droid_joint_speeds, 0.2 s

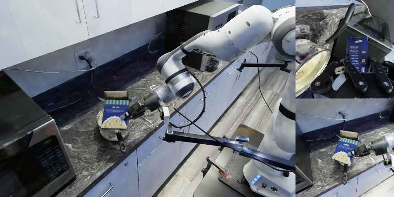R joints 12 5 4 -137 112 131 -82, 542 300 192, 39 85 -34, -29 46 84, 41. Camera 57 716 798, 51 -60 -62, -76 -65 0

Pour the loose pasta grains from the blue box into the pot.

[-0.02, 0.13, 0.02, 0.03, 0.22, -0.21, 0.83, 0.72]
